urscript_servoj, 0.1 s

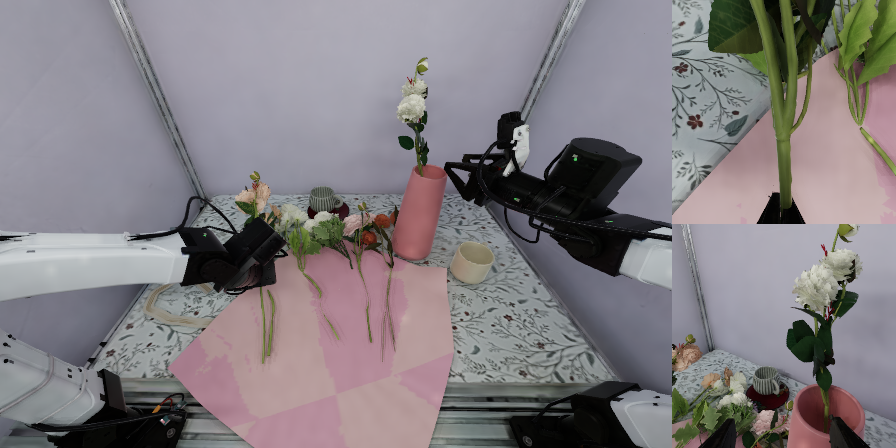R joints 17 67 49 19 -17 1, 364 -227 352, 82 57 2, 57 -82 -1, 57. L joints -47 88 55 -33 -30 -51, 290 206 105, 62 7 -78, 16 -99 4, 2. Camera -91 8 579, 77 2 -64, 2 -100 -1
servoj([0.3048, 1.1652, 0.8567, 0.3294, -0.3007, 0.0223]) # right
rq_move(100) # right
servoj([-0.8282, 1.5382, 0.9649, -0.5722, -0.5156, -0.8958]) # left
rq_move(249) # left

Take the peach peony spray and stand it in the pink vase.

rq_move(98) # right
servoj([-0.8614, 1.4757, 0.9797, -0.4013, -0.6024, -0.7961]) # left
rq_move(255) # left
